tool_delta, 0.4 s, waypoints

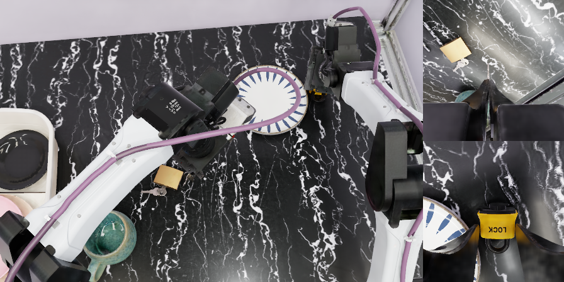R 264 810 528, 10 77 63, 99 0 -16, 47. L -36 685 258, 19 97 16, 70 -2 -71, 2. Camera 847, -1 91 42, 100 1 0

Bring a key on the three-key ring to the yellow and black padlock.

R490508512498498502454 L500500500500500500498
